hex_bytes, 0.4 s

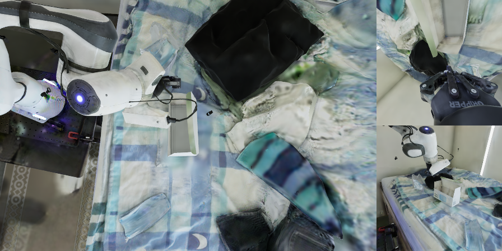R -42 725 248, 46 81 37, -89 42 19, 0. Camera 969, 0 99 15, 100 0 0

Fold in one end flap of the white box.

92E82D8DE7B367C8CEFFF
